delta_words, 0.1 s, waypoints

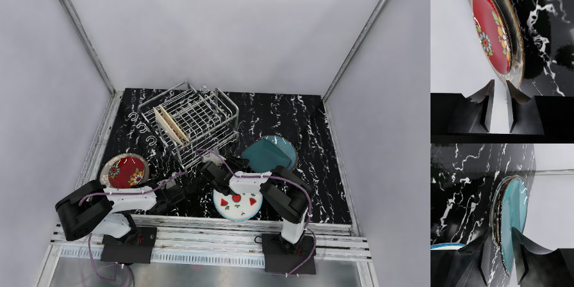R 129 912 447, 38 41 83, 38 -89 27, 25. L -319 929 338, -54 51 67, 30 86 -42, 16. Camera 994, 1 86 51, 100 -1 0

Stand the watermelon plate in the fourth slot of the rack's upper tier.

R right 7 down 8 away 3 tipnear 3 ccw 2 tipleft 2 close 6 L left 1 tipaway 0 open 1
